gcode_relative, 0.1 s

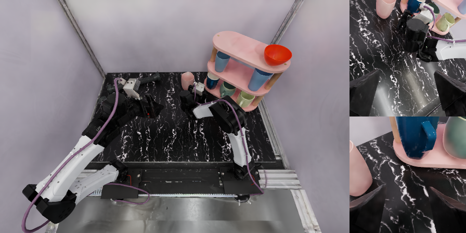R 483 -140 87, 82 -56 -12, -57 -82 -6, 68. L 246 115 311, 76 -57 -29, -44 -80 41, 87. Camera -136 21 855, 51 0 -86, -2 -100 -2

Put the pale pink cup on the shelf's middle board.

T1 G91 G1 X6.4 Y13.3 Z-1.6 A-0.6 B-0.7 C0.5 S83.1
